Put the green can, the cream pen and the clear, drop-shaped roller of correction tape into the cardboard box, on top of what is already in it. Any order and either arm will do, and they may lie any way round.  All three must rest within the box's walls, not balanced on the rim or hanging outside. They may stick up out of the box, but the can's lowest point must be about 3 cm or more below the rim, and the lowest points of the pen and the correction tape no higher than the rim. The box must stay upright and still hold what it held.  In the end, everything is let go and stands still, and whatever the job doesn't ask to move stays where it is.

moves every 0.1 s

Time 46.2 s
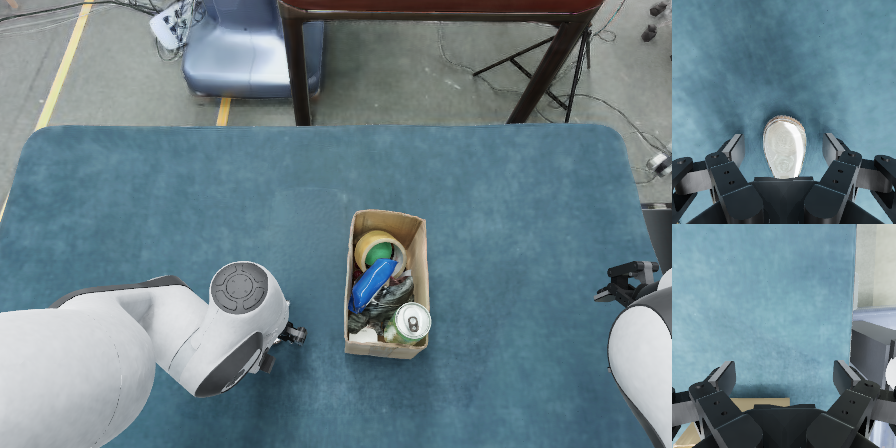C567 R591647270501600500496500400085e555554160 L471715282500600500406500534070e437560226

hold
hold
hold
L499499500500499500460
L499499500500499500460
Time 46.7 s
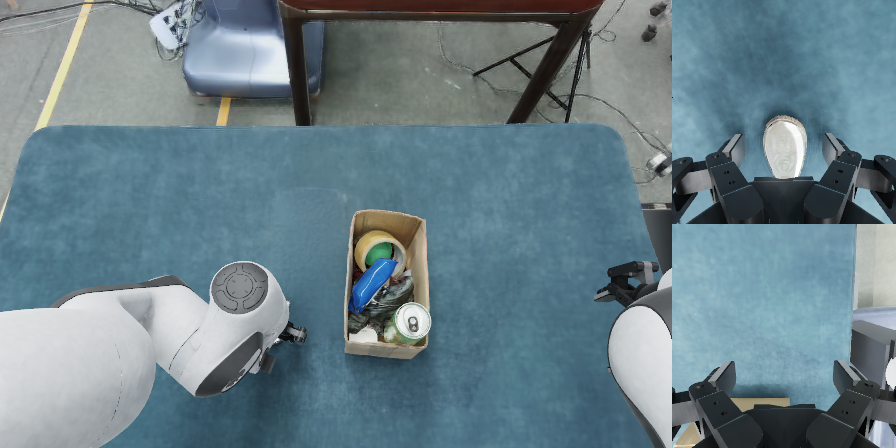C567 R591647270501600500496500400085e555554160 L471715282500600500406500534062e437560227

L499499500500499500460
L500499500500500500460
L500499500500500500461
L500500500500500500463
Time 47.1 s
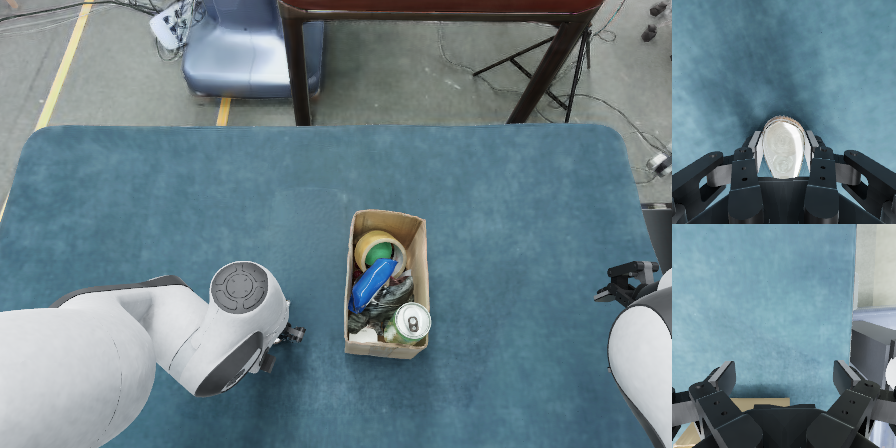C567 R591647270501600500496500400085e555554160 L471715282500600500406500534037e437560226

L500500500500500500463
L500500500500500500463
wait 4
L500484500500499500490
L500468500
L502444500500496500490
L501424500500495501490
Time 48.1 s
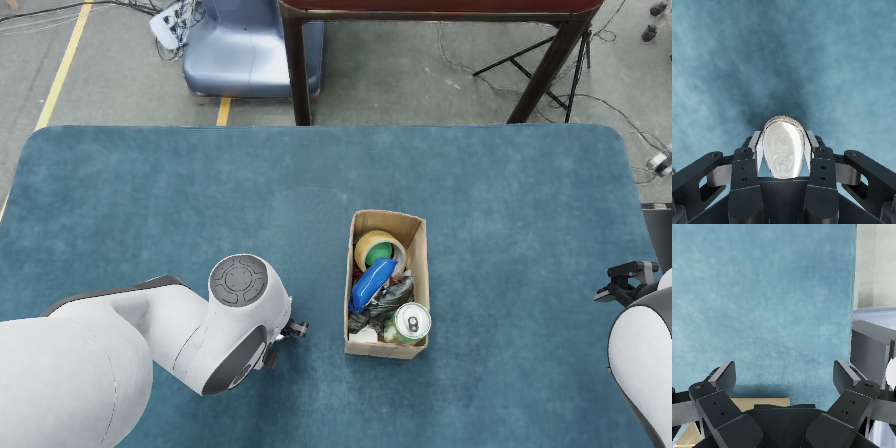C567 R591647270501600500496500400085e555554160 L473709283502600499405502530037e437557221

L502411501500495502490
L499430498501497502490
L502431498501496502490
L513437500499495501490
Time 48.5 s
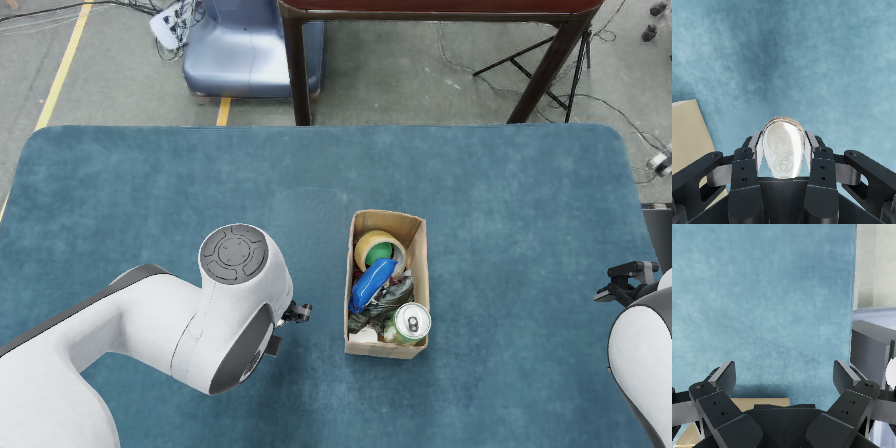C567 R591647270501600500496500400085e555554160 L475689285500600502403500525037e438551203

L525435505498494500490
L535444509498494500490
L541456510498493500490
L543468509497493499490
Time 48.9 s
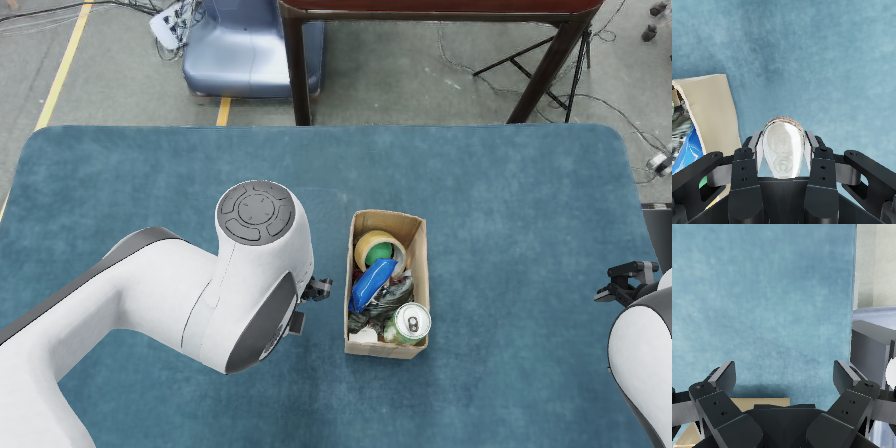C567 R591647270501600500496500400085e555554160 L484671291500600503402499518037e439550196

L533481505497495500490
L533492509496496500490
L536499512496497501490
L541503516496497501490
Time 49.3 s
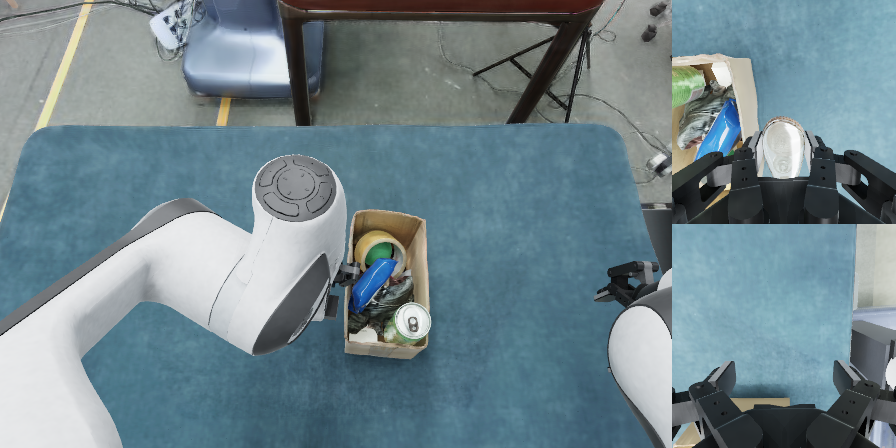C567 R591647270501600500496500400085e555554160 L493666294501600503401500513037e440551199

L536504514496497501490
L539504515496497501490
L539504516496497501490
L541502517497497501490
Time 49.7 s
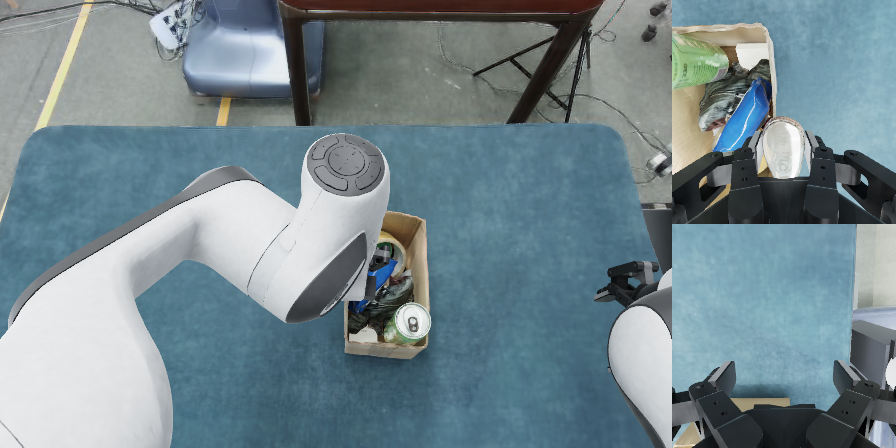C567 R591647270501600500496500400085e555554160 L504666300501600503400501509037e441553210

L534502513497498501490
L530502511497499501490
L525502509497499501490
L522500509497499502490
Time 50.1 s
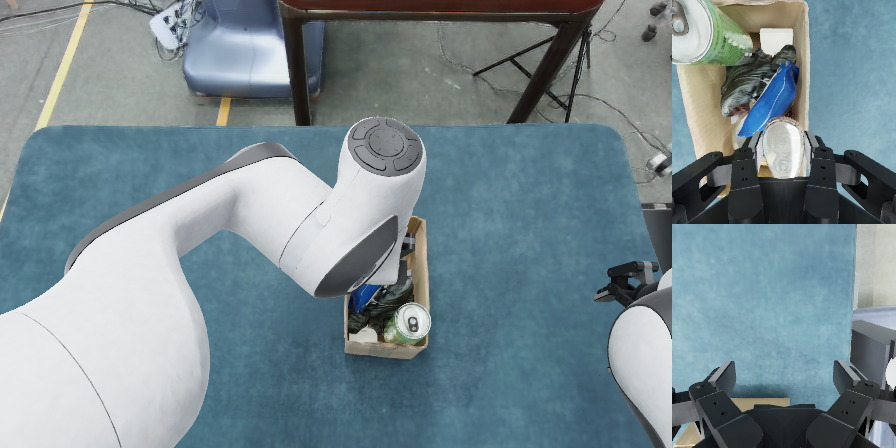C567 R591647270501600500496500400085e555554160 L513667304502600502400502507037e443557218

L519500507498499502490
L517499506
L511499503
L509499502
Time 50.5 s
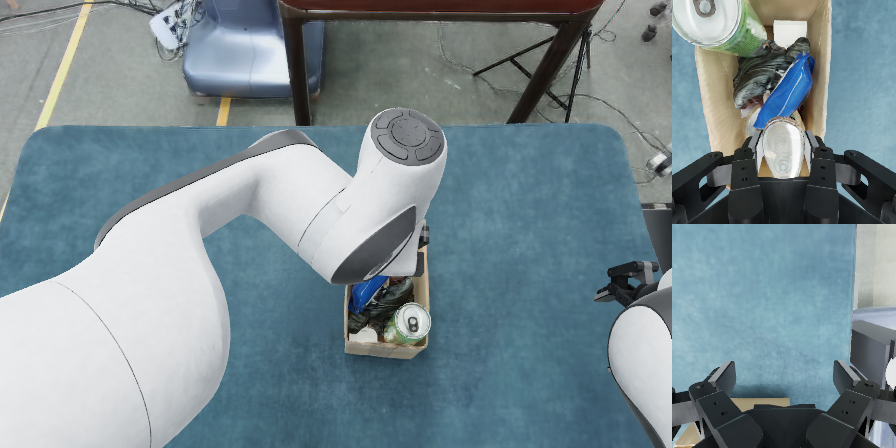C567 R591647270501600500496500400085e555554160 L518667307502600502400502506037e444559223

L507499502498500502490
L508499503
L509499503
L509500503498499502490
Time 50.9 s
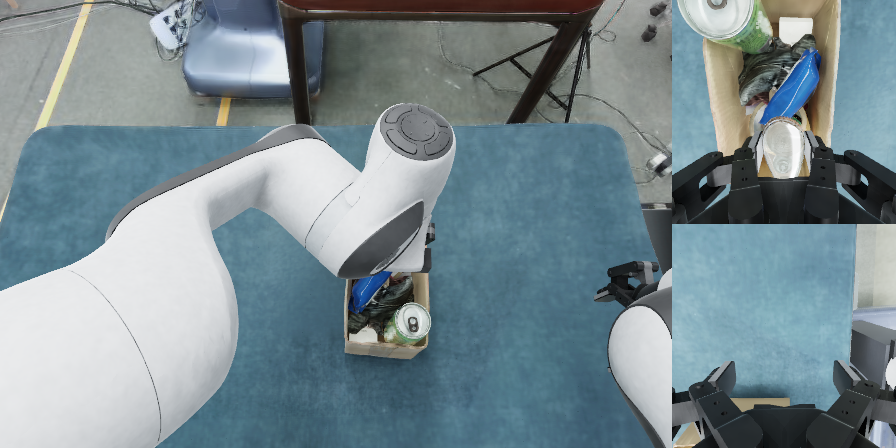C567 R591647270501600500496500400085e555554160 L520667308502600501400502505037e444560224

L506500502
L503500501
hold
hold
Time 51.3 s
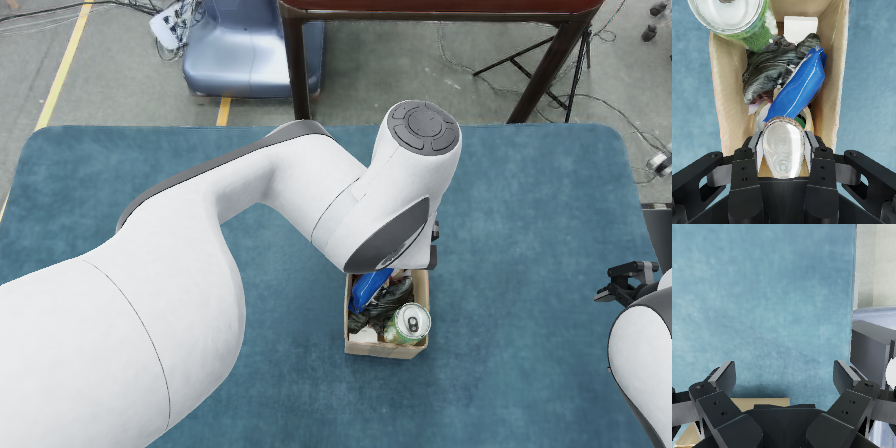C567 R591647270501600500496500400085e555554160 L521668308501600500400501504037e445561226

L500498500
hold
hold
hold
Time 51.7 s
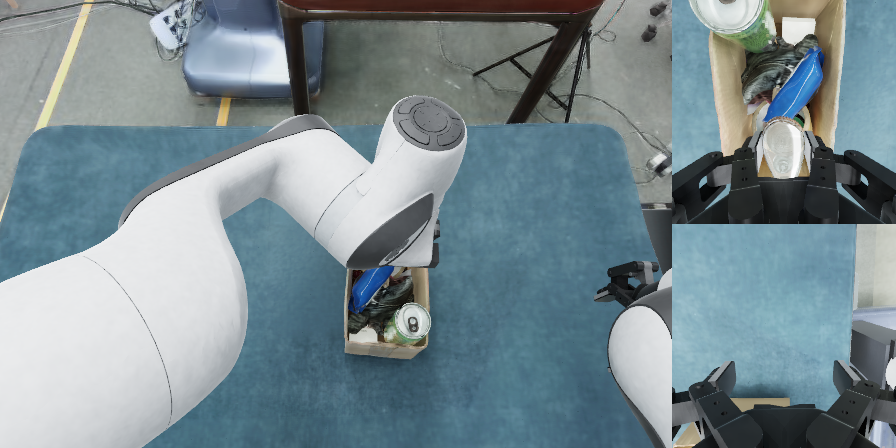C567 R591647270501600500496500400085e555554160 L521667308500600500400500505037e445561227

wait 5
L501509498
L502516498
L502519498
L503521498
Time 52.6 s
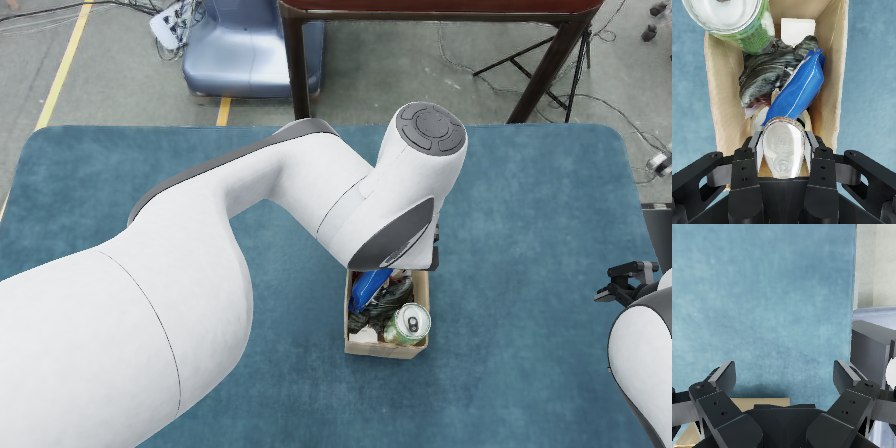C567 R591647270501600500496500400085e555554160 L521670308499600498400499505037e446562228

L503520500
L502518500
L501515501
L500512501
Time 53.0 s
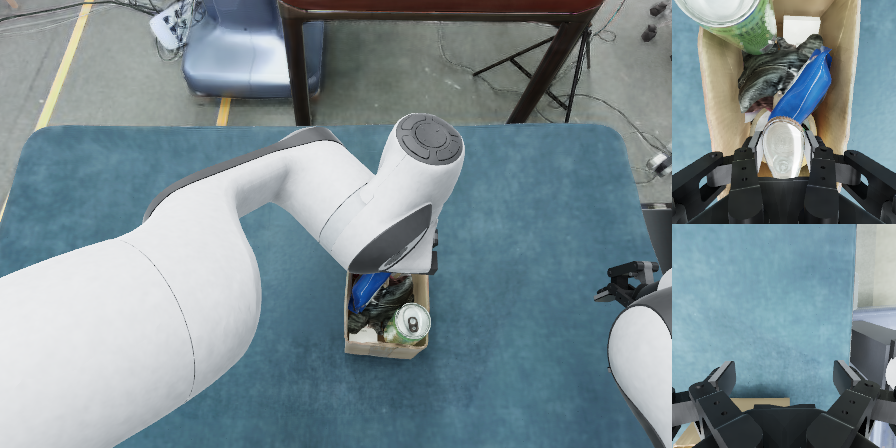C567 R591647270501600500496500400085e555554160 L522675308499600498400499505037e446564231

L500511501
L499511501
L499512500
L499510500
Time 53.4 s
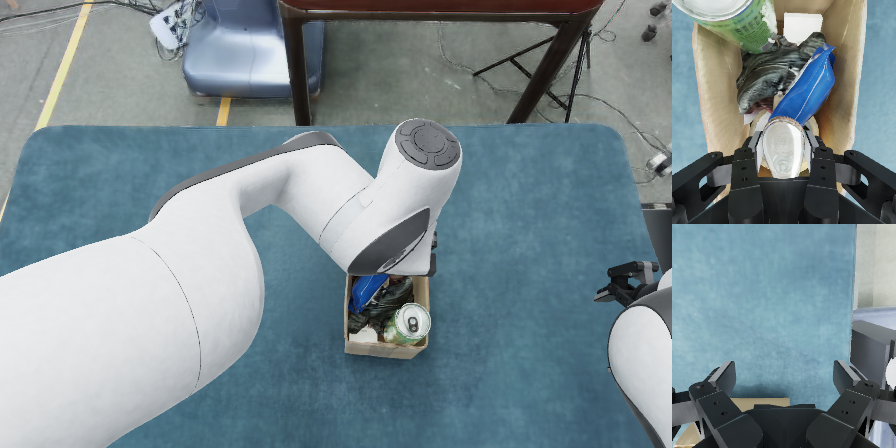C567 R591647270501600500496500400085e555554160 L522678308499600498400499505037e446565232

L499507500
L499504501
L499502501
L498502500
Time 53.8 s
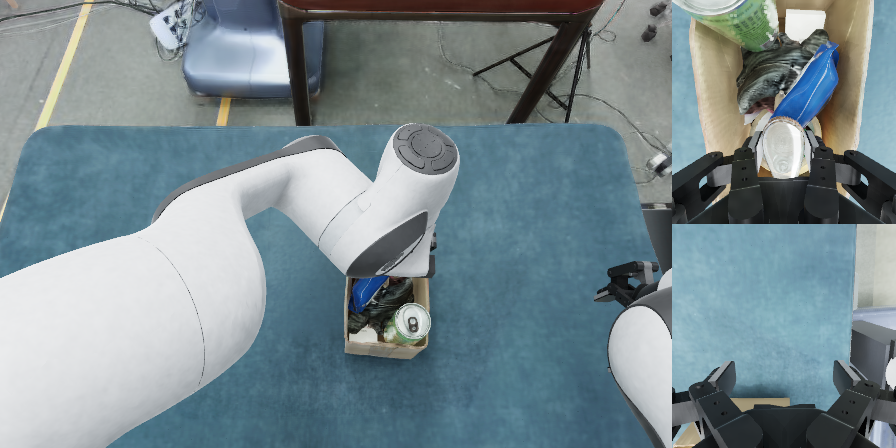C567 R591647270501600500496500400085e555554160 L523679308500600498400500505037e446565232

L498501499
L497499499
L497497499
L497497499
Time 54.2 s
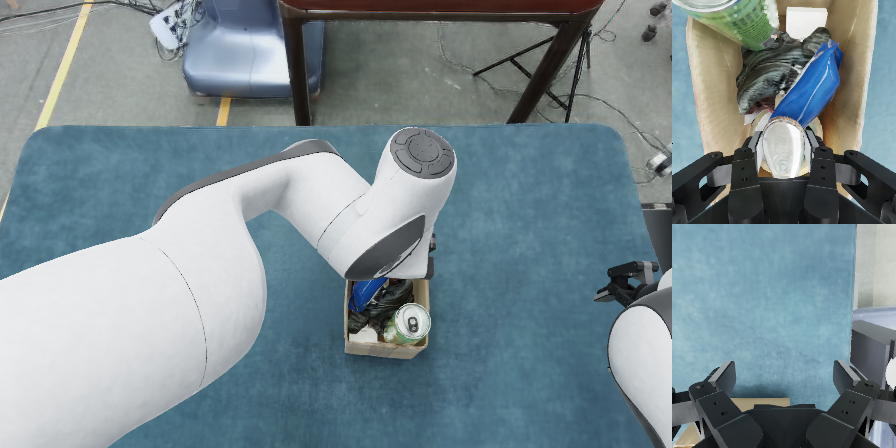C567 R591647270501600500496500400085e555554160 L523680308500600499400500505037e447565232

L497497499
L498497499
L499498499
hold
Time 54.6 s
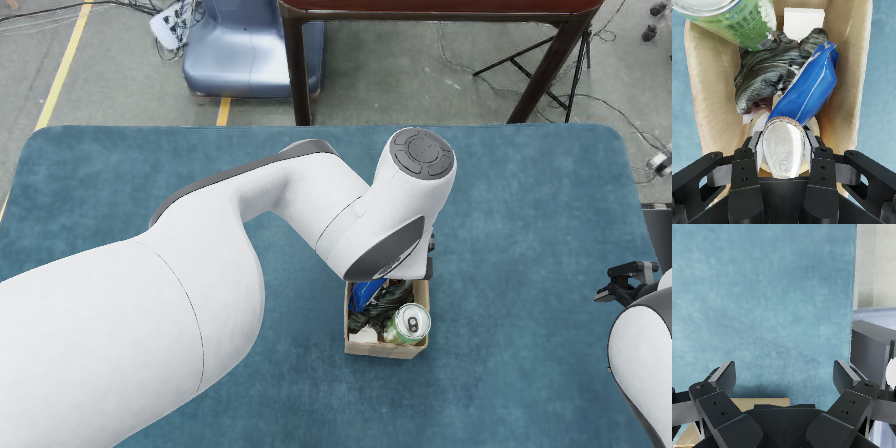C567 R591647270501600500496500400085e555554160 L522679308500600500400500505037e446565231

hold
hold
hold
L501500500500500500514
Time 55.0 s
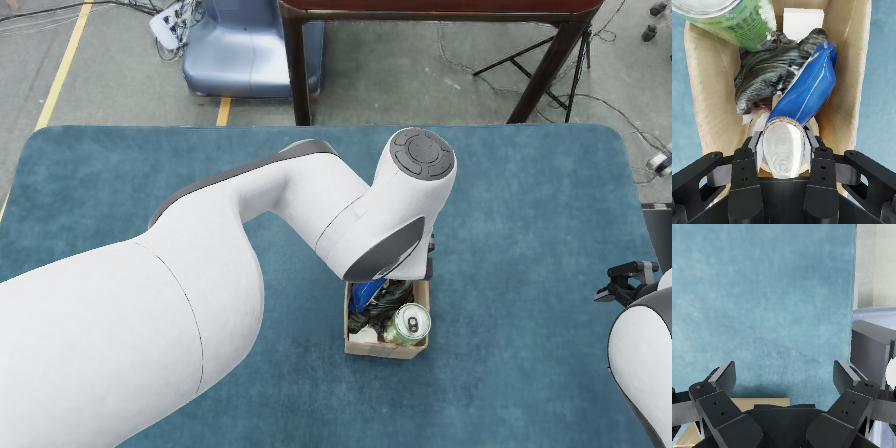C567 R591647270501600500496500400085e555554160 L522679308500600500400500505037e446564231

L501500500500500500513
L500500500500500500513
L500500500500500500510
hold
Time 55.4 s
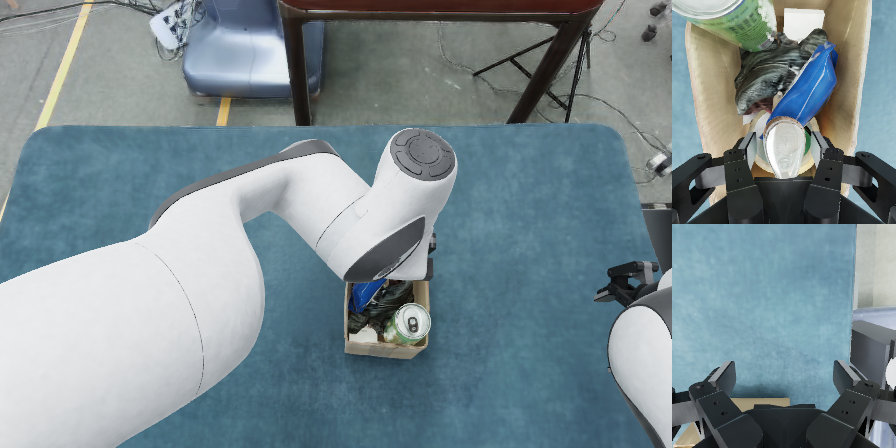C567 R591647270501600500496500400085e555554160 L522679308500600500400500505050e446564231

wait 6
L500487500
L500474500
L496455495
L492441489
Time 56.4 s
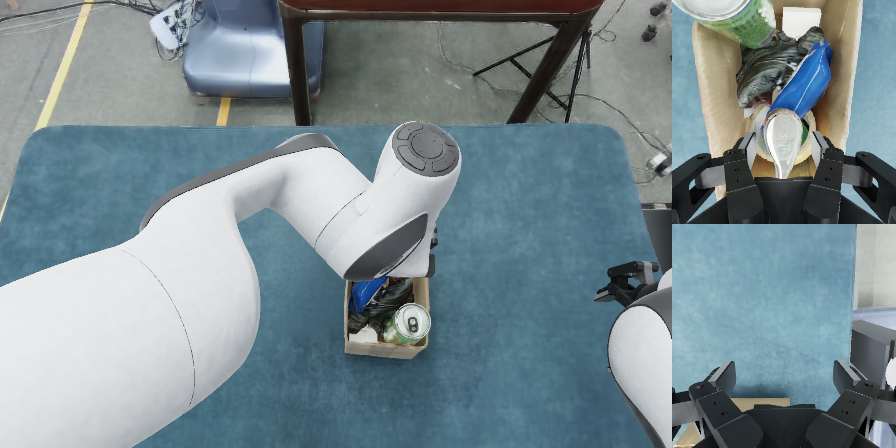C567 R591647270501600500496500400085e555554160 L522675308500600502400499504050e446563229

L487435480498501499535
L483435474497502499535
L481446473497502499535
L480457472496502499522
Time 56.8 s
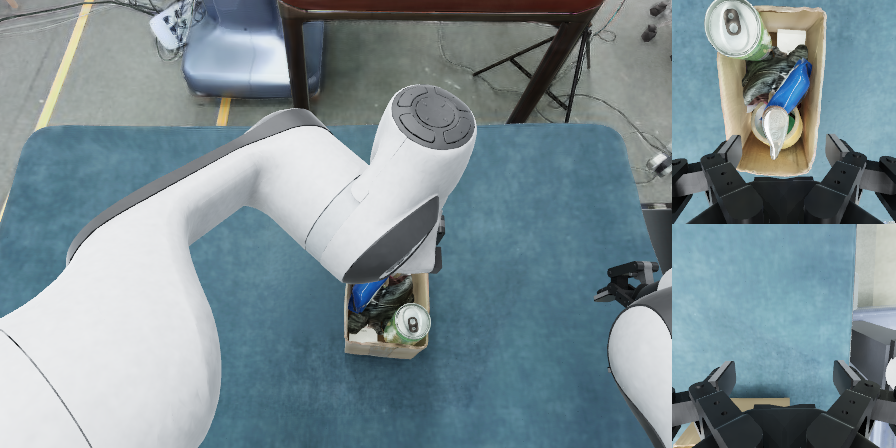C567 R591647270501600500496500400085e555554160 L518654304499600503400499503080e444556215

L484471476496502499510
L487480479496502499500
L492490484496502499500
L496497488496502499500
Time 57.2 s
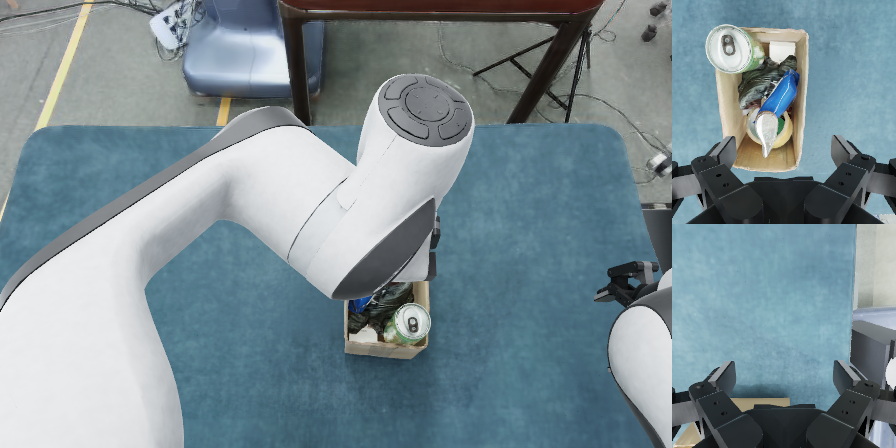C567 R591647270501600500496500400085e555554160 L514647300499600504400498503085e442553207

L499501490495503499500
L501502491495503498500
L501501492495503498500
L501501493495502498500
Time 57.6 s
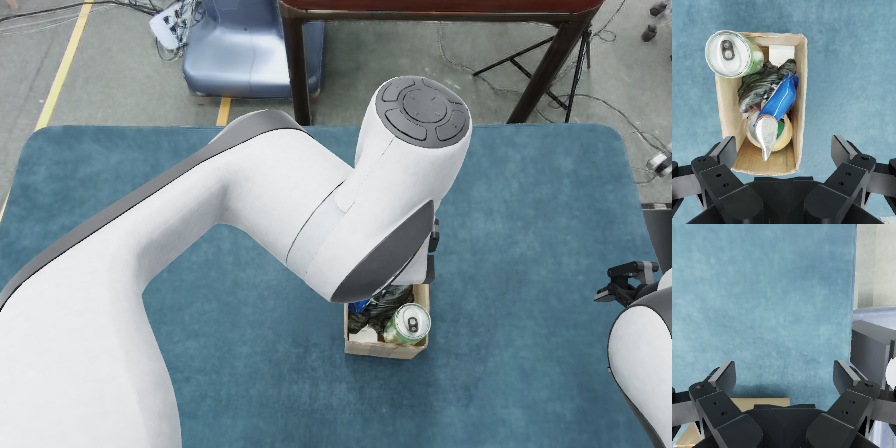C567 R591647270501600500496500400085e555554160 L514647299499600502400499504085e442553207

L501500495496502499500
L501500497
L502499498
L502499500
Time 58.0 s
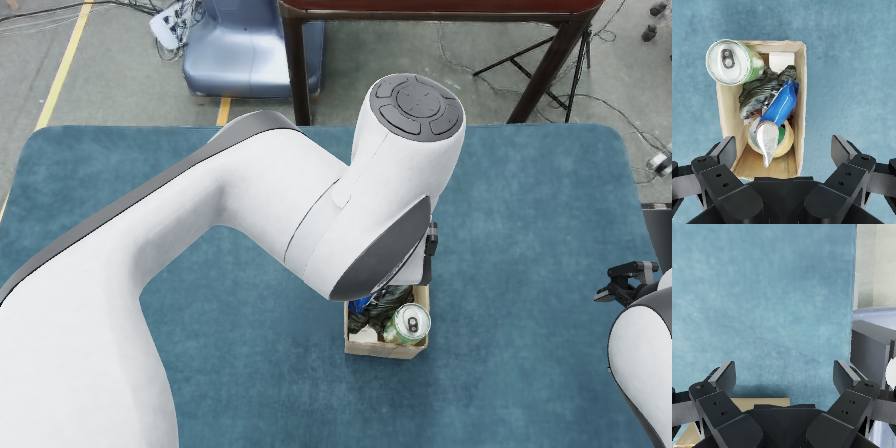C567 R591647270501600500496500400085e555554160 L514648298500600500400500505085e442553207

L502499501
L501499501
L501499502
L501499502
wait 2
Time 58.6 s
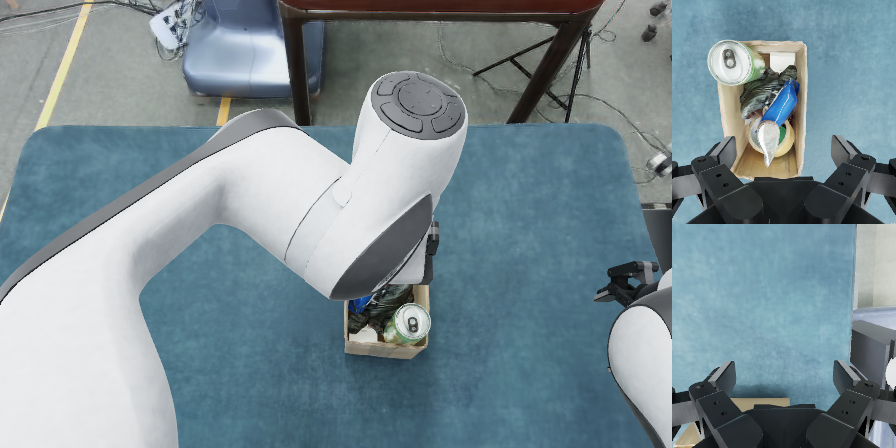C567 R591647270501600500496500400085e555554160 L514647298500600500400500505085e442553207

hold
hold
hold
hold
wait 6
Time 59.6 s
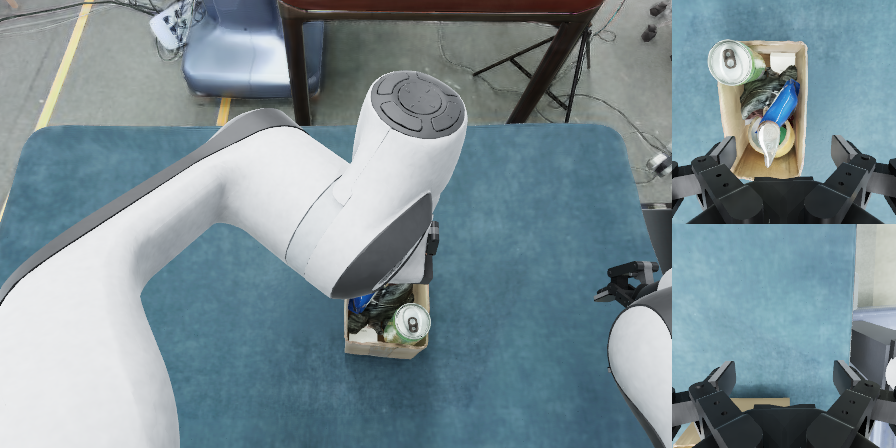C567 R591647270501600500496500400085e555554160 L514647298500600499400500505085e442553207

hold
hold
hold
hold
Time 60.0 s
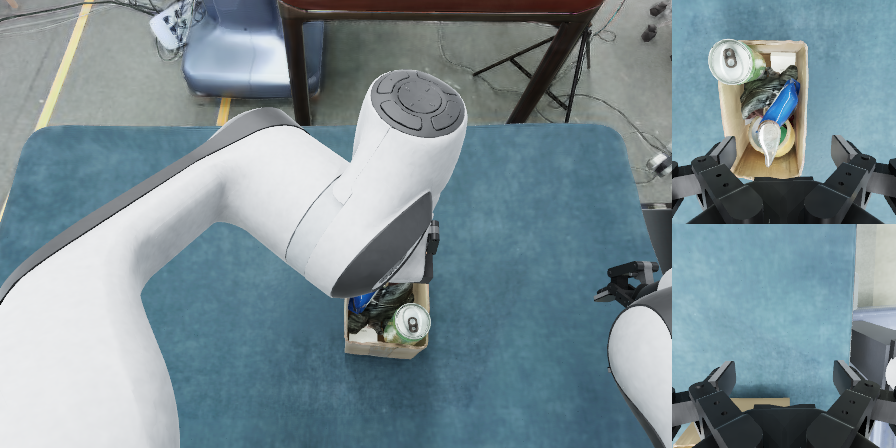C567 R591647270501600500496500400085e555554160 L515647298500600499400500505085e442553207

done
